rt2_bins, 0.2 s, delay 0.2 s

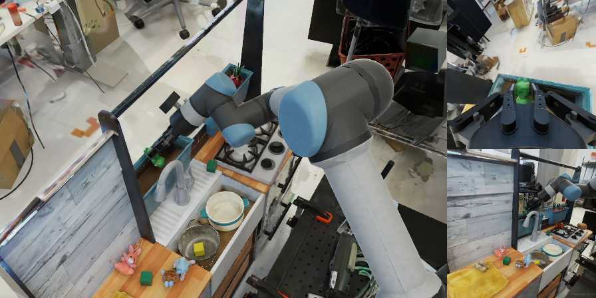R 822 -37 319, 48 52 -71, 35 -85 -39, 34. Camera 214 539 1269, 35 -55 -76, -84 -54 0

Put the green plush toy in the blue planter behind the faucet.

0 128 128 123 128 128 128 255
